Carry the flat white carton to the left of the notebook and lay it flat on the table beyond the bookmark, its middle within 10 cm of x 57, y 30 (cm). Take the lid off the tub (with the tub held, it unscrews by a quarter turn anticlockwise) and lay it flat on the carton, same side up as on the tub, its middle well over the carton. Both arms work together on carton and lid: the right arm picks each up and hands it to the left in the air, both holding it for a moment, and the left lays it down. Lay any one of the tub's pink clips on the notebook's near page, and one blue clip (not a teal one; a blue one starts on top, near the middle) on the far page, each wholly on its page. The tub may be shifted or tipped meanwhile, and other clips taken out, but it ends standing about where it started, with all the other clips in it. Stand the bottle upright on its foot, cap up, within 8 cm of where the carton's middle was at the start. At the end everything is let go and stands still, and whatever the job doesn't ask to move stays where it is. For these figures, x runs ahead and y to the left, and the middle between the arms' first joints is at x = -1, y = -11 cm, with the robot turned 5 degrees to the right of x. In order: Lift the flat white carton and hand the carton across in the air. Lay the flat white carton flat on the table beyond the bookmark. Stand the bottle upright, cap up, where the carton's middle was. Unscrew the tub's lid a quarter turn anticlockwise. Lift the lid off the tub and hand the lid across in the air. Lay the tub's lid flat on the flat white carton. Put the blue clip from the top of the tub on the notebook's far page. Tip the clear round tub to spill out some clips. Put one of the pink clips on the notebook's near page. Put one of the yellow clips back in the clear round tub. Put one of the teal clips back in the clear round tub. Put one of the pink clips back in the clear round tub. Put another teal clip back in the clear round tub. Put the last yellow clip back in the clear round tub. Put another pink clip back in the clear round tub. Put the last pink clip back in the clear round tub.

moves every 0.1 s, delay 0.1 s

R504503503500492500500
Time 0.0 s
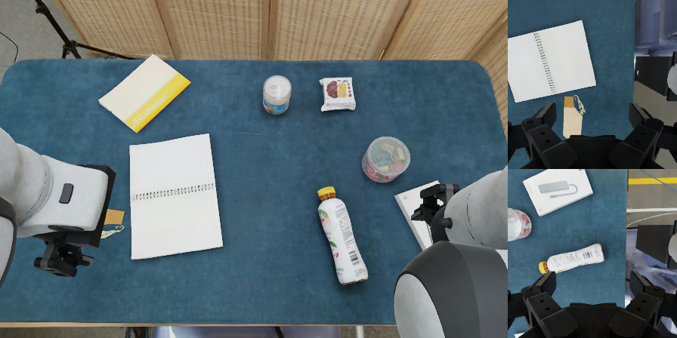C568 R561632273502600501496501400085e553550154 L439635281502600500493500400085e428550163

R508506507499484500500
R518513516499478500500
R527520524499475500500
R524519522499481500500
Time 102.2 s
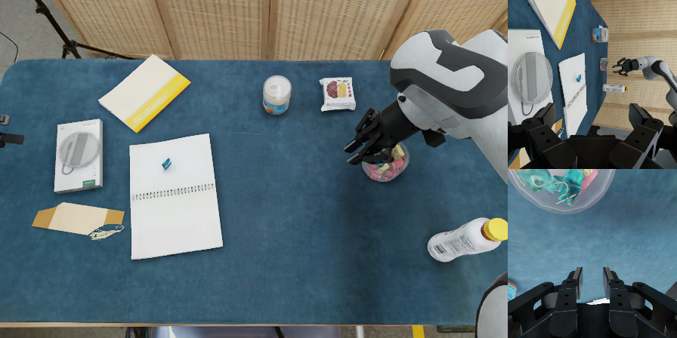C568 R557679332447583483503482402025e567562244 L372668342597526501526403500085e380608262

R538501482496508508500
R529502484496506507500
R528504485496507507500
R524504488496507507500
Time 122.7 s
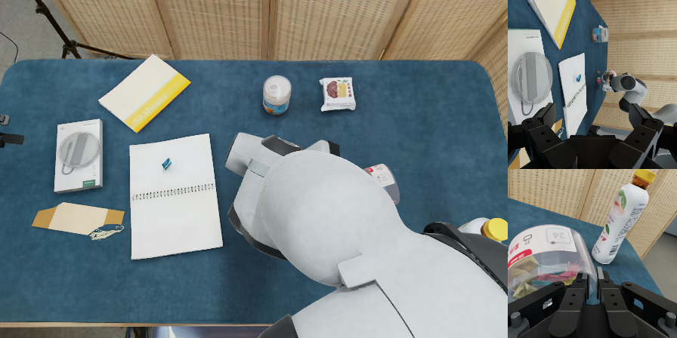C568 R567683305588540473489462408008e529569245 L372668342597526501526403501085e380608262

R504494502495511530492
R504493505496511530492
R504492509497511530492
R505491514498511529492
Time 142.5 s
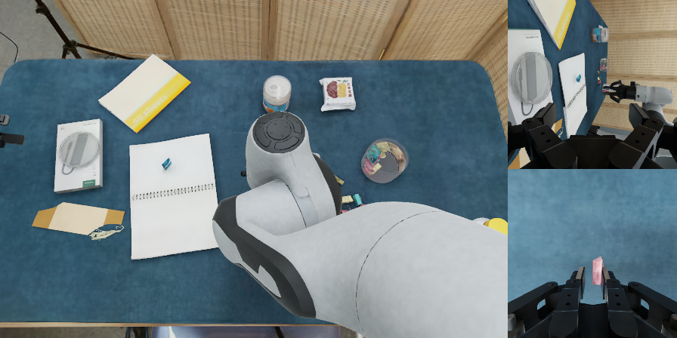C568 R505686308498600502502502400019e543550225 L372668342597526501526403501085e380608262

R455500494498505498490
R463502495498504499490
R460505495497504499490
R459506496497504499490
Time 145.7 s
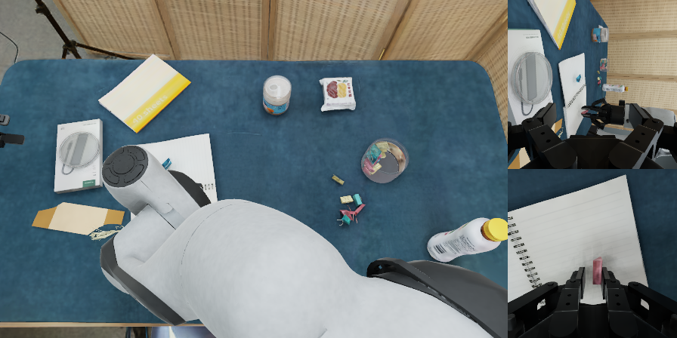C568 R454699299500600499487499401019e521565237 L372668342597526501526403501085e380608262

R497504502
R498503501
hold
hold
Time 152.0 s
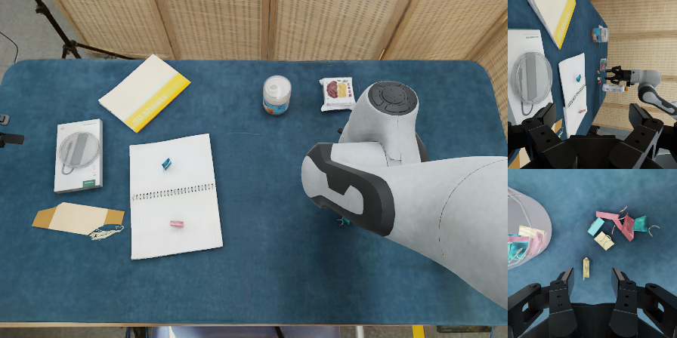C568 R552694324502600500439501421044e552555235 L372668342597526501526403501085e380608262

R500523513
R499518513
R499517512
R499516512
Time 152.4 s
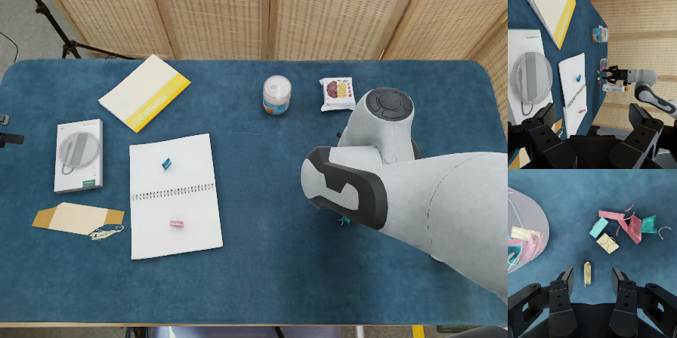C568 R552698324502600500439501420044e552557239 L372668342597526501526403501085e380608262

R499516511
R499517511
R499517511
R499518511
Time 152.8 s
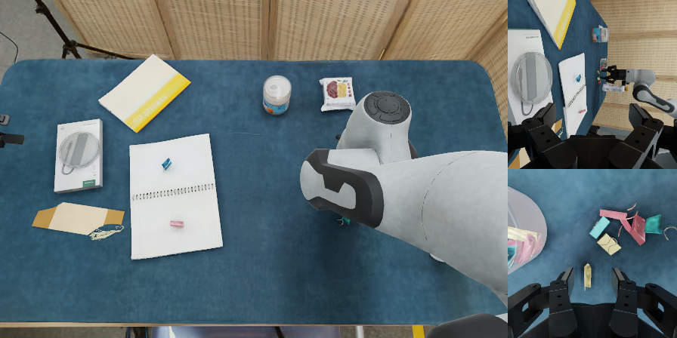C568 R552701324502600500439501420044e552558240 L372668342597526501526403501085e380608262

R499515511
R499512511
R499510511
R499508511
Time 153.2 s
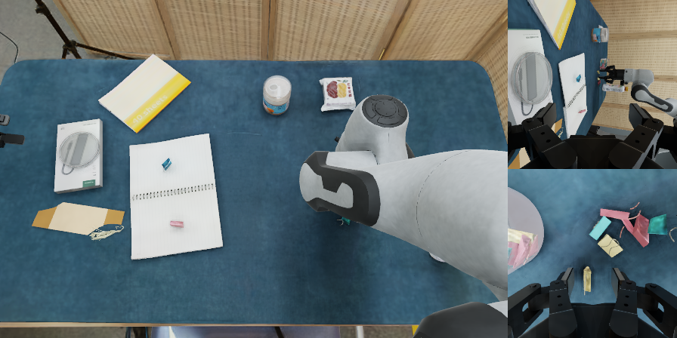C568 R552703324501600500439501420044e552560242 L372668342597526501526403501085e380608262

R499507510
R499505507
R499503504
hold
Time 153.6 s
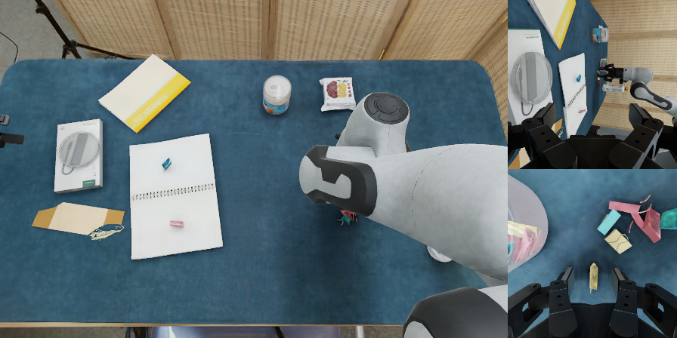C568 R552705327500600500440500420044e552561244 L372668342597526501526403501085e380608262

hold
R499498498
R499498498
R499498497
R499498497
R500498497
R500498497
R500498497
R500498497
R500498497500500500460
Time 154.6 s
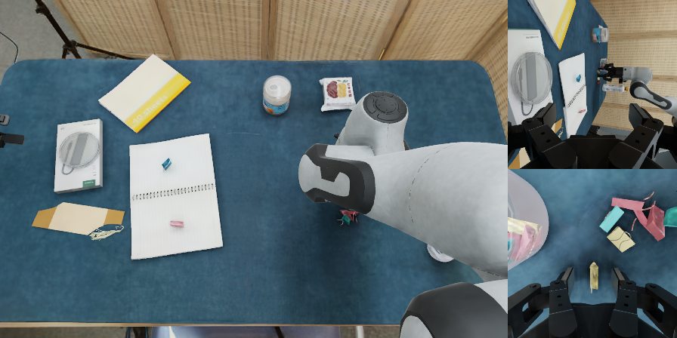C568 R552705327500600500441500420044e552562245 L372668342597526501526403501085e380608262

R500498497500500500460
R500498497500500500460
R500498498500500500468
R500499498500500500476
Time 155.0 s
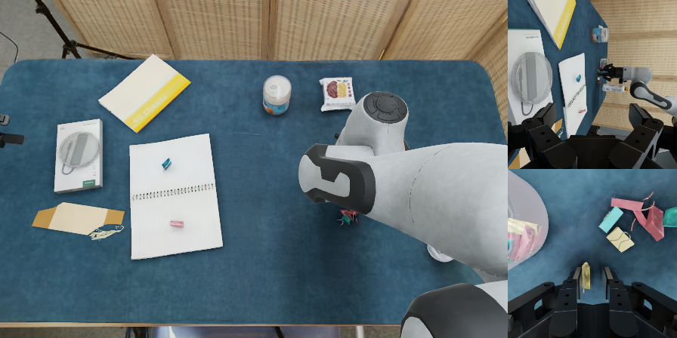C568 R552705327500600500441500420023e552562244 L372668342597526501526403501085e380608262

R500499499500500500476
R500500499500500500476
hold
hold
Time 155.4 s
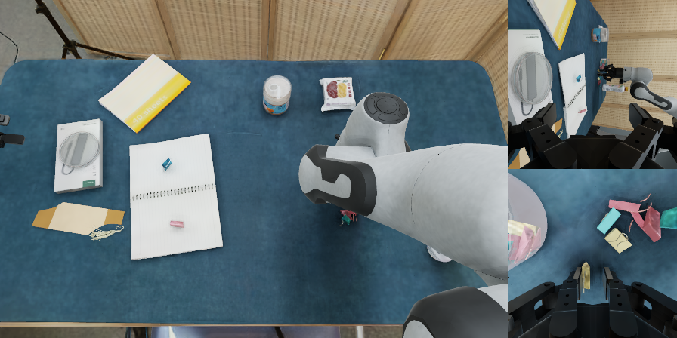C568 R552704327500600500440500420024e552560243 L372668342597526501526403501085e380608262

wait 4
R500488501
R500476501
R504454502
R509436500
R523429502
R537428505498498499490
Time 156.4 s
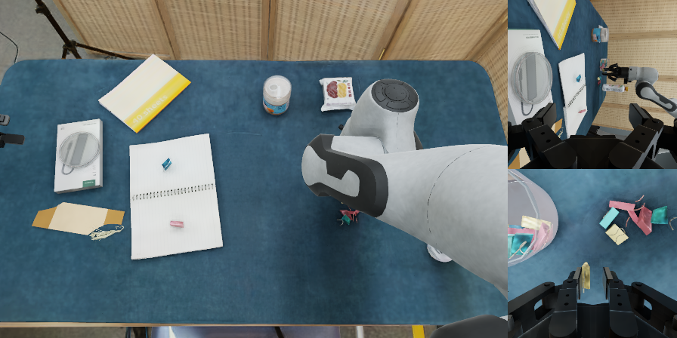C568 R553691328498600501440500420024e553556237 L372668342597526501526403501085e380608262

R549449507498498498490
R554470510498497498490
R555488512498497498490
R539500509497497498490
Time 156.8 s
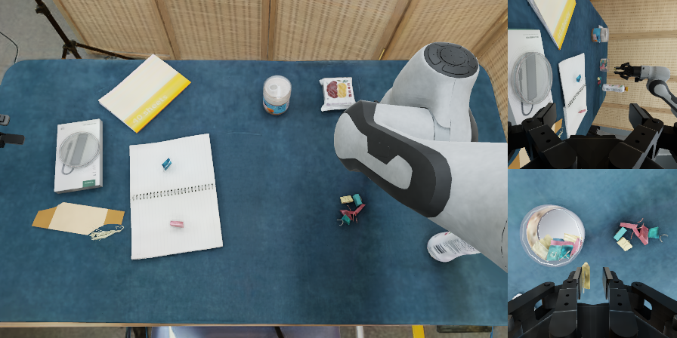C568 R566676330498600503441501419024e557551230 L372668342597526501526403501085e380608262

R534514511497498498490
R532525514497498498490
R535533516497497498490
R532539517498498498490
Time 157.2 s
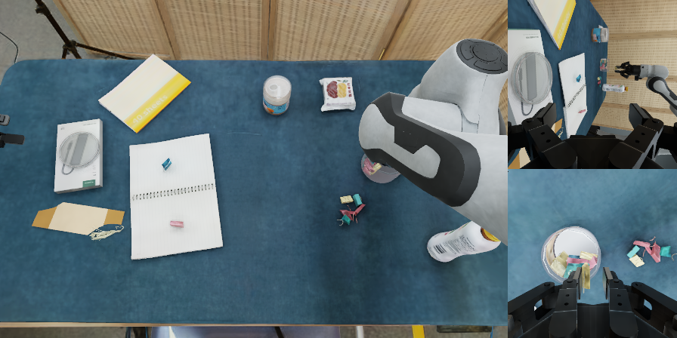C568 R575679331499600501442500419024e559553232 L372668342597526501526403501085e380608262

R526540517
R518538516
R511531515
R507525514
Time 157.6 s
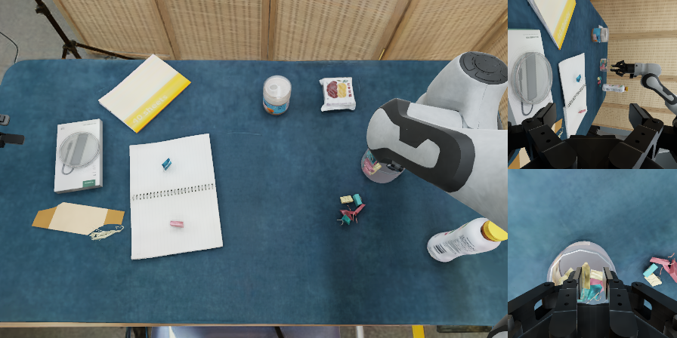C568 R581689332500600500442500418024e561557238 L372668342597526501526403501085e380608262

R506521513
R505518512
R505517512
R505515511
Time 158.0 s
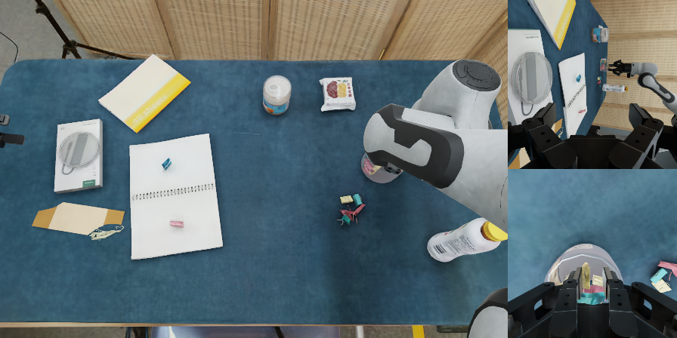C568 R582693332500600500442500418024e562559241 L372668342597526501526403501085e380608262

R505515511
R504516510
R504517510
R504516509
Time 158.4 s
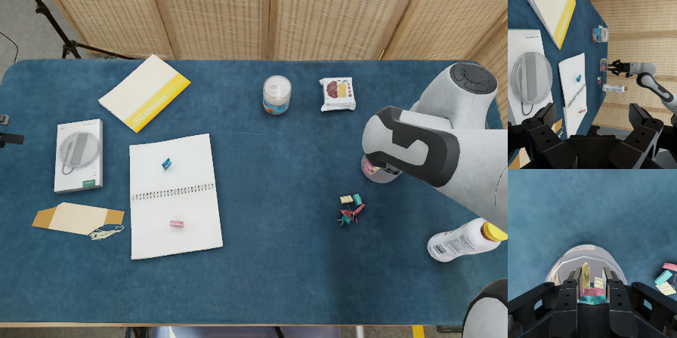C568 R582695333500600500442500418024e562560242 L372668342597526501526403501085e380608262

R504513509
R503511509
R503509508
R503509508
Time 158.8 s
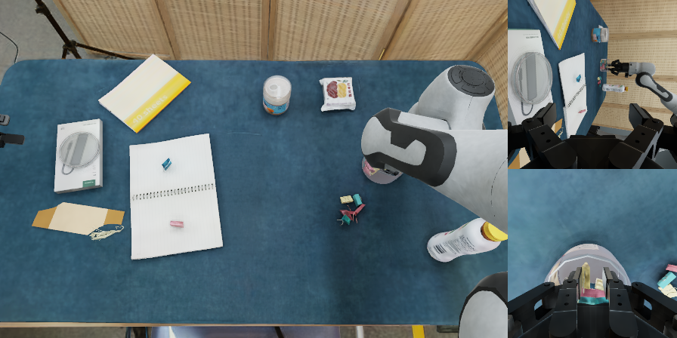C568 R582696333500600500442500418024e562561244 L372668342597526501526403501085e380608262

R503509508
R503508508
R503506506
R502503505
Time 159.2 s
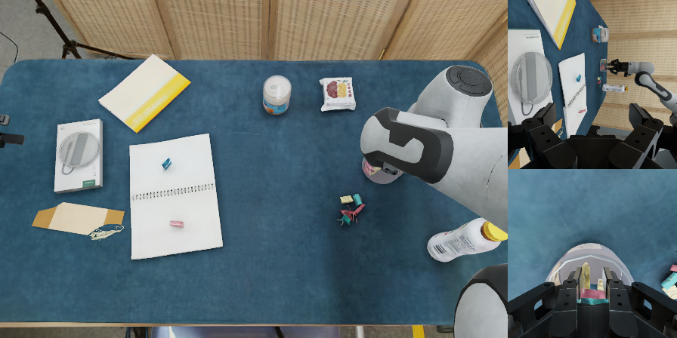C568 R582698335500600500443500418024e562562245 L372668342597526501526403501085e380608262

R502500503
hold
hold
hold
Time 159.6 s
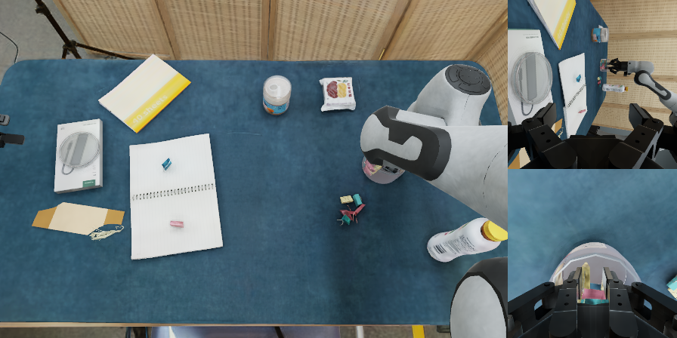C568 R583698336500600500443500418024e562563246 L372668342597526501526403501085e380608262

hold
hold
hold
hold
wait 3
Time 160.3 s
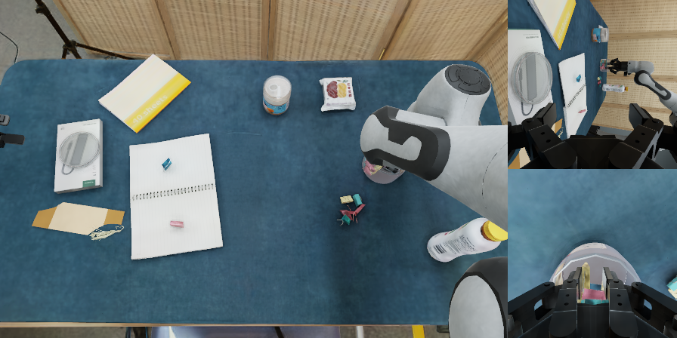C568 R583698335500600500443500418024e562563246 L372668342597526501526403501085e380608262

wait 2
R499496499500499500514
R499493499500499500507
R499493499500499500507
R499494498
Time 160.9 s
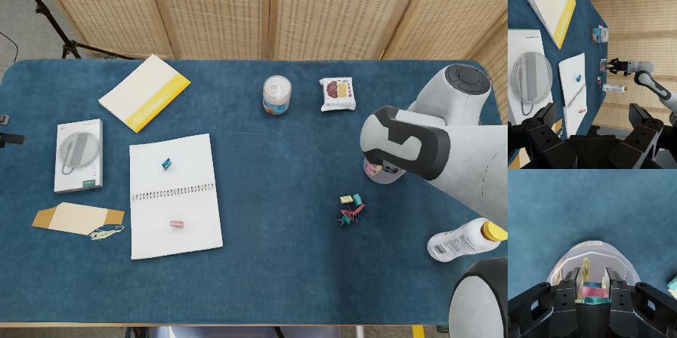C568 R583697336500600501443501418030e562563246 L372668342597526501526403501085e380608262

R500477497
R499457496
R496452493499508501500
R492452488499516501500
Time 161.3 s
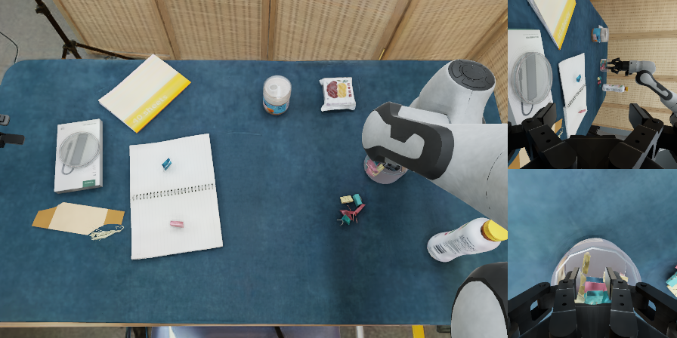C568 R583692337500600501443501418030e561561243 L372668342597526501526403501085e380608262

R488460482499523500500
R483470476498526500500
R479479468498528500500
R477482464498529501500
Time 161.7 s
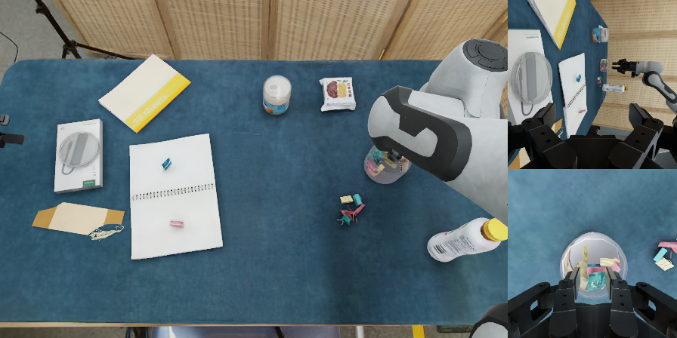C568 R581683335500600501426501433030e559556237 L372668342597526501526403501085e380608262

R475485460498529501500
R475485458499529500500
R473487457499529500500
R473488456500529500500
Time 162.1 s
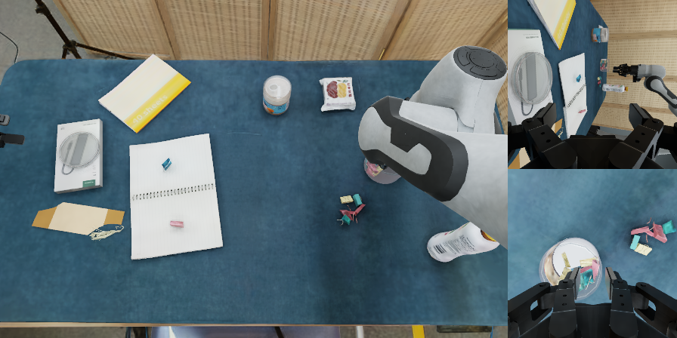C568 R574680327499600500410499455030e557552231 L372668342597526501526403501085e380608262

R473492456500529499526
R474494457501529499526
R475498457501529498523
R476501458501528498514
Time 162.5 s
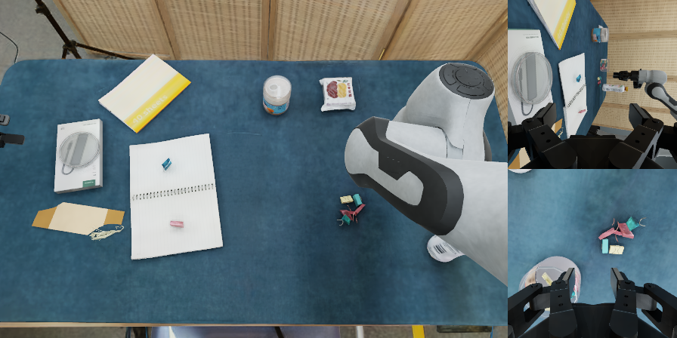C568 R565680318498600499402498482051e555549224 L372668342597526501526403501085e380608262

R477505459501528497505
R478507461501528497500
R480510463501528497500
R481512466502528498500
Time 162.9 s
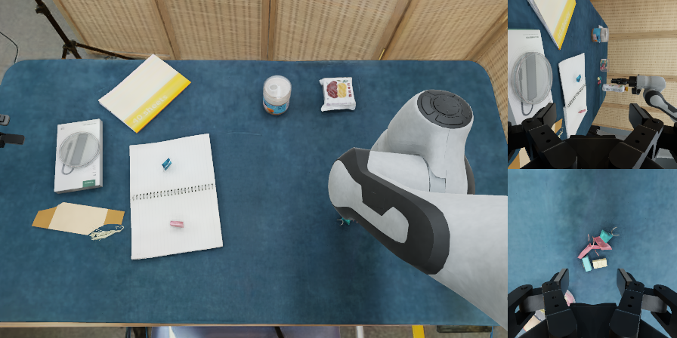C568 R558683309499600498401499510056e554547220 L372668342597526501526403501085e380608262

R483519469502524498500
R484525471502519498500
R488520477501512498500
R491523483501507499500
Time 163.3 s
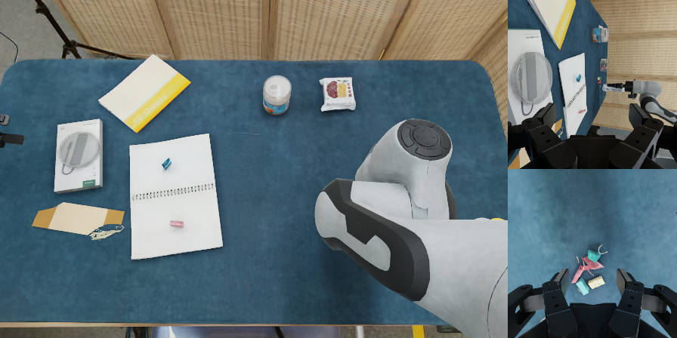C568 R554690302499600499405500530056e553547220 L372668342597526501526403501085e380608262

R494524490501504499500
R495523494501503499500
R495523495
R494521496
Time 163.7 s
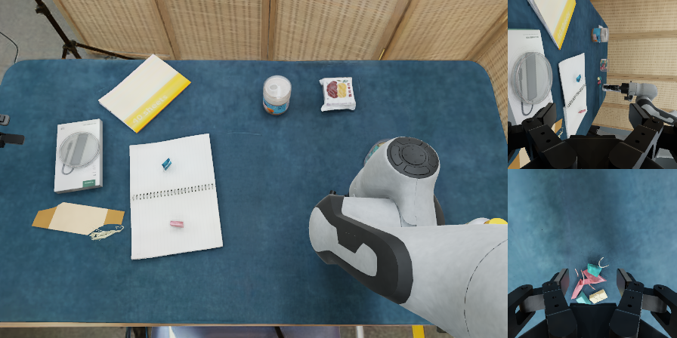C568 R554696300500600499405500532056e552548223 L372668342597526501526403501085e380608262

R494516497
R494513498
R495511498e491505508
R495511499e491505508
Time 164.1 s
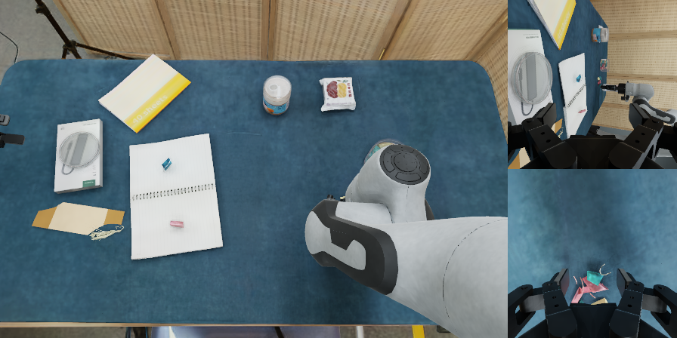C568 R553700299500600499406501533056e551550227 L372668342597526501526403501085e380608262

R496511499
R497512499
R499512500
R500509500
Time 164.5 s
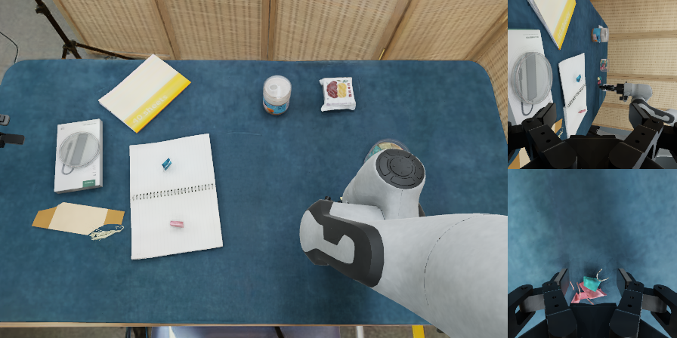C568 R553703299500600499406500534056e549551229 L372668342597526501526403501085e380608262

R499506501
R498504501
R497502502
R497501502
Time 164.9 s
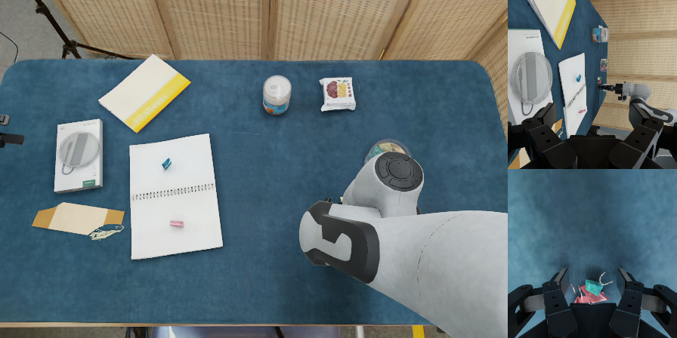C568 R553704299500600499406501534056e548552230 L372668342597526501526403501085e380608262

R497501502
R497501501
R497502500
R497501500
hold
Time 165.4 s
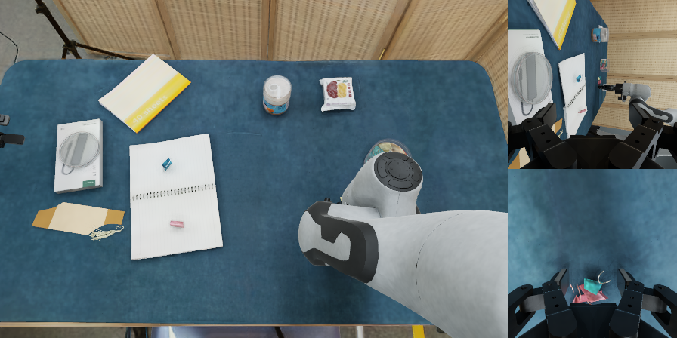C568 R552704299500600500406501533056e548552230 L372668342597526501526403501085e380608262

hold
hold
hold
hold
R501500500500500500460
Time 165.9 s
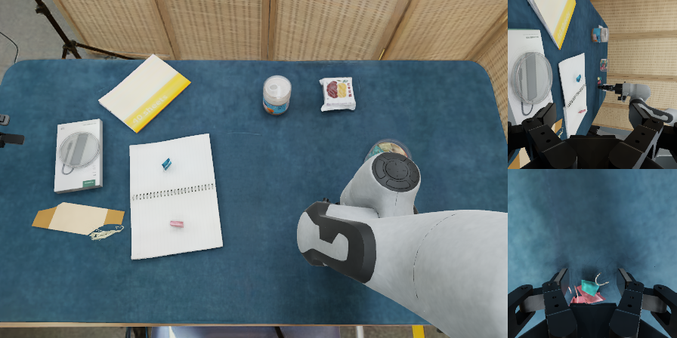C568 R552704299500600500406500533056e548552230 L372668342597526501526403501085e380608262

R501500500500500500460
R501500500500500500460
R501500500500500500460
R501500500500500500466
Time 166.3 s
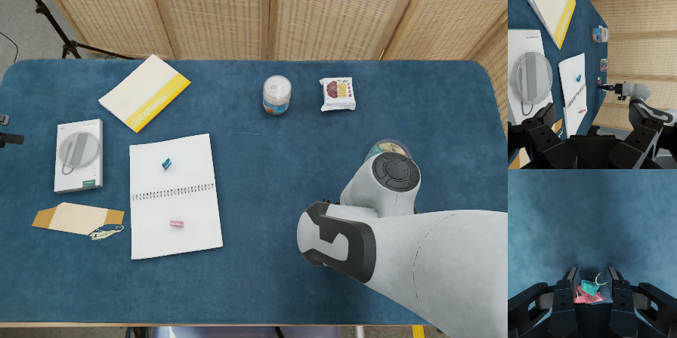C568 R552704299500600500406500533025e548552230 L372668342597526501526403501085e380608262

R501500500500500500475
R500500500500500500482
R500500500500500500481
R500500500500500500481
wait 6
R500490500
R500480500
R501465500500494500490
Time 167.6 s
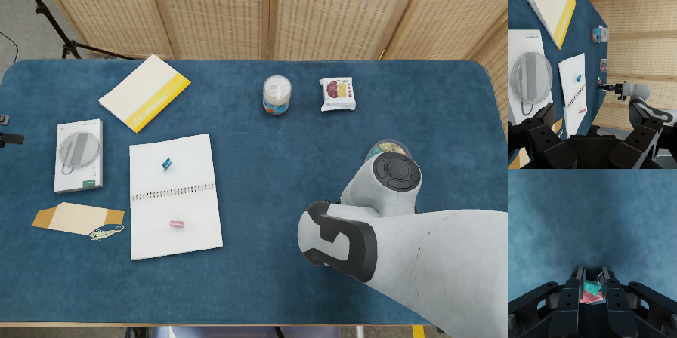C568 R552704300500600500406500533019e549551229 L372668342597526501526403501085e380608262

R502451500500488500490
R506443501499482500490
R509441503499479500490
R514445506498477500490
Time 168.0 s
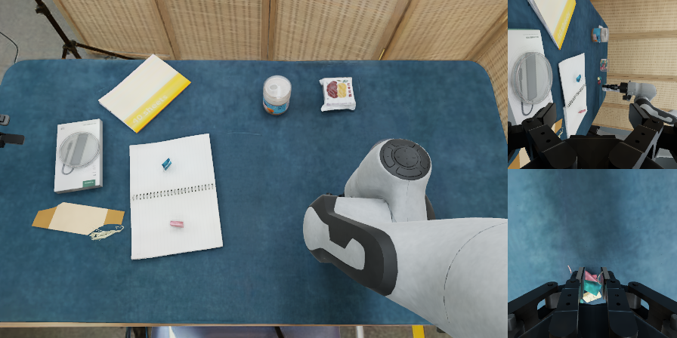C568 R553692303500600501402500520019e551548222 L372668342597526501526403501085e380608262

R518451510498476500490
R516467506498483499490
R512481501498490499490
R507492495497495499490
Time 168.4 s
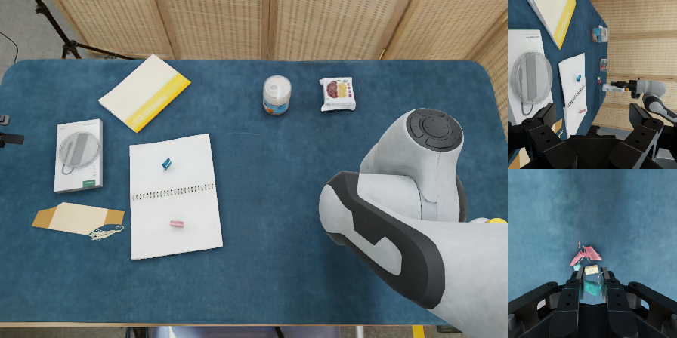C568 R556681308499600503400499502019e554545216 L372668342597526501526403501085e380608262

R504497491497497499490
R504497491497498499490
R504497492497498499490
R503496493
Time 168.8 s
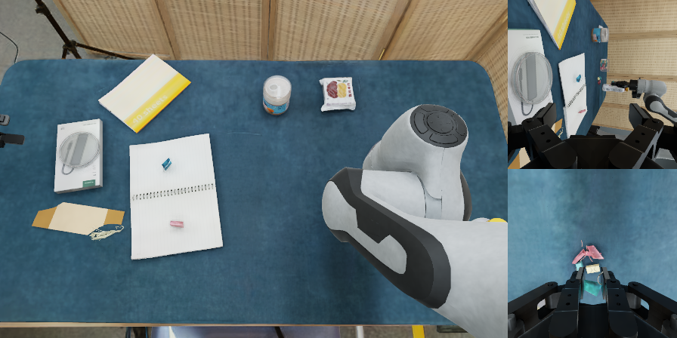C568 R557681306499600501400499500019e555545215 L372668342597526501526403501085e380608262

R502496496
R500495498
R498496499
R498498500
